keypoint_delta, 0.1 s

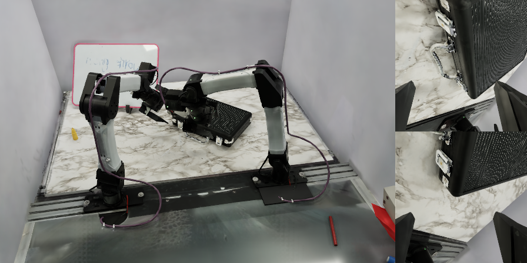R 54 793 1019, 17 85 50, 29 -53 80, 82. L -112 803 1124, 41 80 44, 53 -60 60, 82. Camera 928, 0 63 78, 100 0 0

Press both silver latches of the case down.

R502502499505503495510497500 L499493501504497500498502496
